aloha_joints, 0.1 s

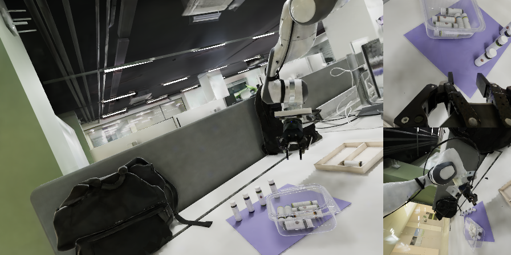R joints -3 45 -19 -96 48 101 9, 564 -60 124, -18 66 -73, 86 47 21, 40. Camera 48 597 431, 89 -46 -5, -44 -81 -37
[-0.057, 0.783, -0.340, -1.681, 0.845, 1.765, 0.151, 0.48]

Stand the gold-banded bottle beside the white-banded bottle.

[0.047, 0.587, -0.397, -1.974, 0.765, 2.071, -0.131, 0.48]
